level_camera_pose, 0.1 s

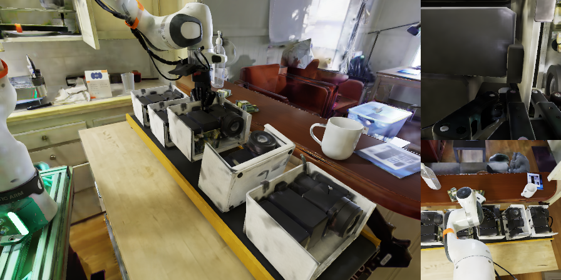R -12 318 776, 8 99 -13, -55 15 82, 8. Camera 496, 2 49 87, 100 -3 0
R497580444508599487445515582008

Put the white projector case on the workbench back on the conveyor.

R497585445508599487445515582000
